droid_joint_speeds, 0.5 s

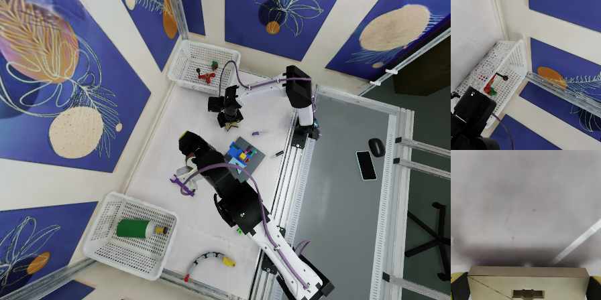R joints 12 119 88 -58 0 62, 381 -223 22, 0 0 -100, -76 -65 0, 67. L joints -33 100 111 -39 3 -104, 419 13 364, 70 -53 -47, 53 -5 85, 93. Camera 293 115 847, 8 -22 -97, -95 -31 -1

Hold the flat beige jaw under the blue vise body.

[0.09, -0.12, 0.11, 0.17, -0.02, 0.31, 0.72, 0.00, 0.00, -0.01, 0.00, 0.00, 0.00, 0.00]
